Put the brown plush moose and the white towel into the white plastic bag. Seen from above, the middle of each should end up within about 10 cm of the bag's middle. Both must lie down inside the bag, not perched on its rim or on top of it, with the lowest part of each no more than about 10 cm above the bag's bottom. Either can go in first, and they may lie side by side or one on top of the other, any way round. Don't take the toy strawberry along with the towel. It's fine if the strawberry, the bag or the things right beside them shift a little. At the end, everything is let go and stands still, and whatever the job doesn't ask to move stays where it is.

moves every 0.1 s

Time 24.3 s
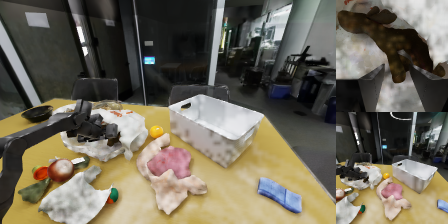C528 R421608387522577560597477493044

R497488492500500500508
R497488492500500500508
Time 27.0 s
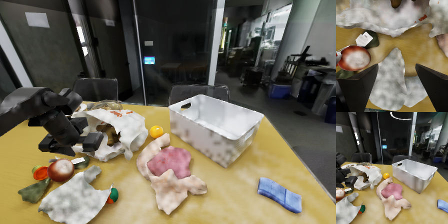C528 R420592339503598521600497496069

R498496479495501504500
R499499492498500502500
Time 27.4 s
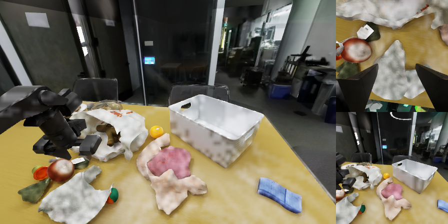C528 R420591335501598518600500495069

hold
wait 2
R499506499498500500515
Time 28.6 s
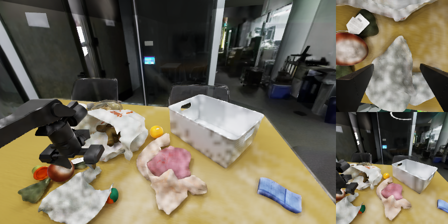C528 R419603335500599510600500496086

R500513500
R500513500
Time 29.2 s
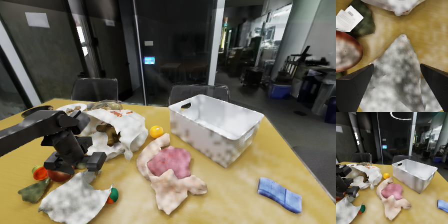C528 R419611335500599510600500496086

R500507500
R500506500
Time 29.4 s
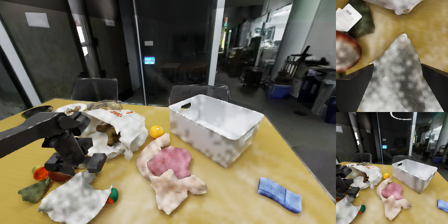C528 R418612335500599510600500496086

R500504500
R500502500499500500460
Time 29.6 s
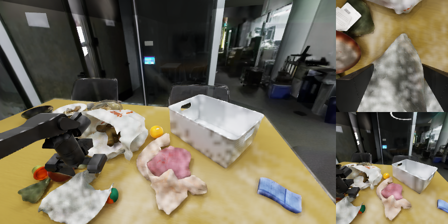C528 R418613335500599510600500496078

R500501500500500500460
R500500500500500500460
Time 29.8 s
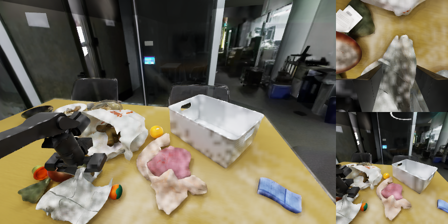C528 R419612335500599512600500496046

R500502499499500500460
R500503499499500500460
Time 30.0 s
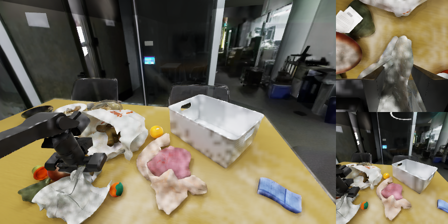C528 R419612335500599512600500496040

R500502499499500500461
R500503499498500500461
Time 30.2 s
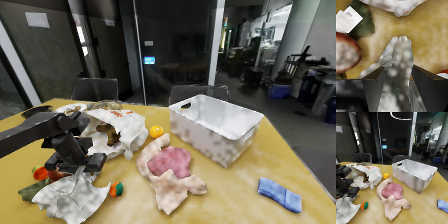C528 R419612335500599512600500496040

R500502499499500500461
R500497499
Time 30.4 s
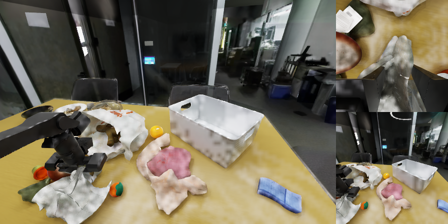C528 R419612335500599512600500496039

R500490499501499500490
R500486500502498499490
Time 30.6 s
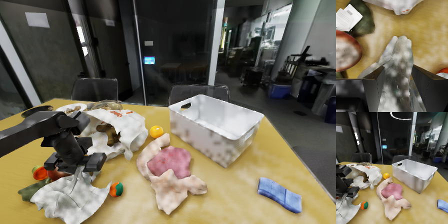C528 R419611335500599510600500496039

R500484501503499499490
R500483501503499499490
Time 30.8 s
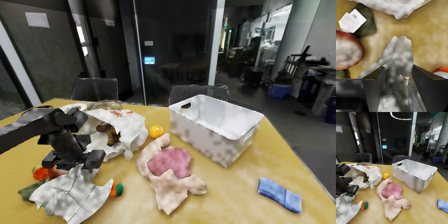C528 R419607335501599513600499497039

R500485500
R500485501502498499490
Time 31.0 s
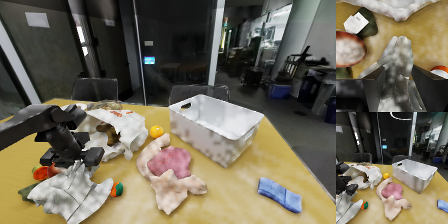C528 R419605335501599514600499497039

R499484501503498499490
R500484500503499499490
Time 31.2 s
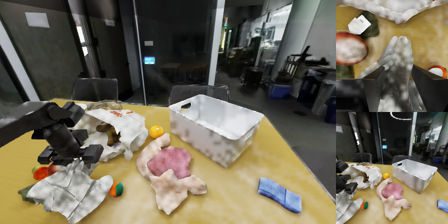C528 R418601335502599516600498499039

R500483500
R500483500502499499490
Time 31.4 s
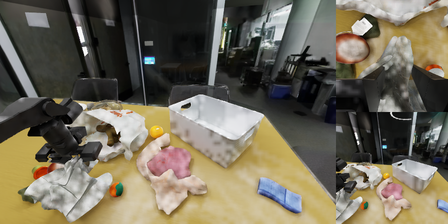C528 R418598335502599517600498499039

R500485501502498499490
R501486501502498499490
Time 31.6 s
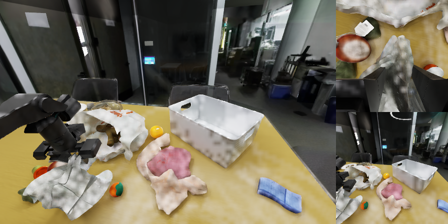C528 R418595335503598518600497501037

R500484500503499499463
R500484500503499499465
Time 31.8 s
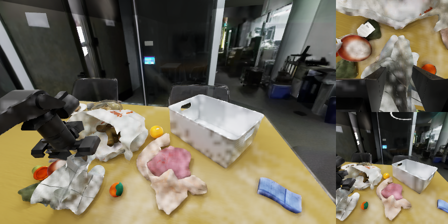C528 R418593335503598520600496501036

R500484501503499499465
R501483501503499499465
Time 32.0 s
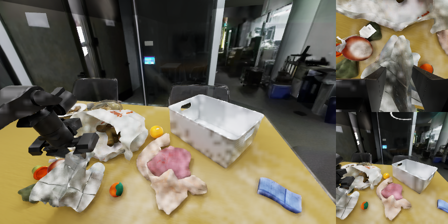C528 R419589335504598522600496502036

R500485500
R500492500
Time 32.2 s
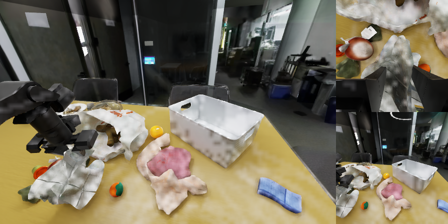C528 R419587335504597522600495502036

R500497500
hold
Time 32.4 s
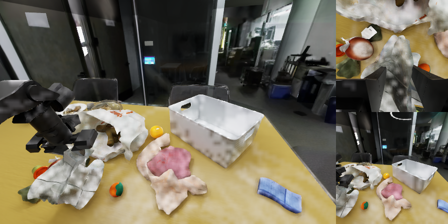C528 R419587335504597522600495502036

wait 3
R500499501501498500490
R500499503501496499490
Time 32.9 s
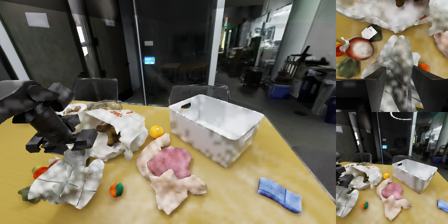C528 R419587336504597523600495504036

R499500506502493498490
R500500509502490496490
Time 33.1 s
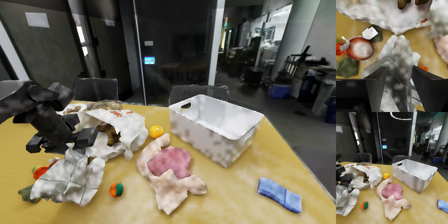C528 R418587337504597524599494509036

R499500511503487495490
R498499513504484494490
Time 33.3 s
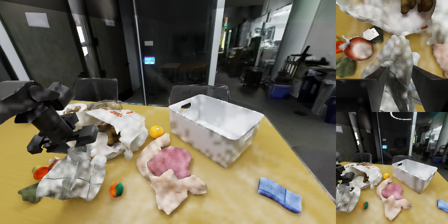C528 R418587339505596527598490519035

R498500516504481493490
R498500518504479491490
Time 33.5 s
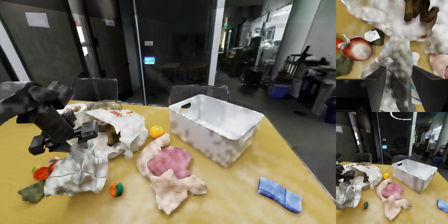C528 R418587342505595530595486528035

R497499520505477490490
R496499521505476489490
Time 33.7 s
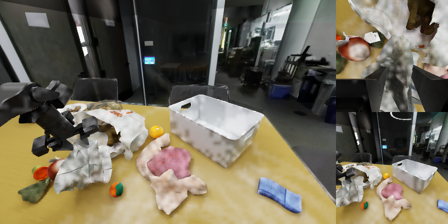C528 R417587347507594535586477546035

R496499522505475488490
R495498522505474486490
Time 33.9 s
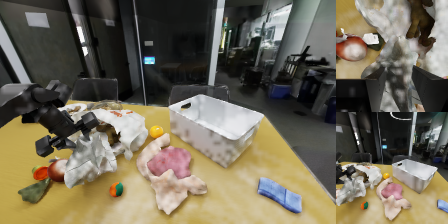C528 R416587350508592538578471556035

R494497522506474485490
R494496523506474485490
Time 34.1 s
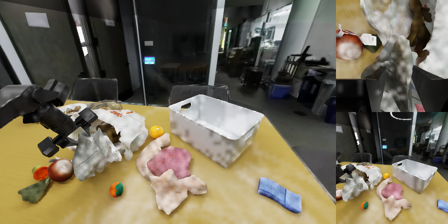C528 R414586356509589544559459570035

R494497523505474485490
R494496523505474484490
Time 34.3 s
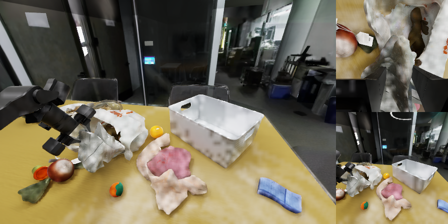C528 R413586360510587549540452578035

R493495522505475483490
R493495521505476483490
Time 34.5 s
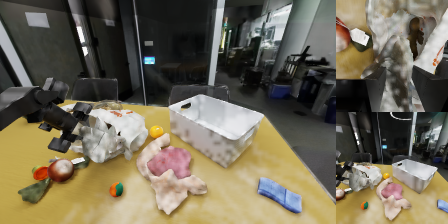C528 R412585364510584554520446581035

R492496520505478483490
R492496519505479484490
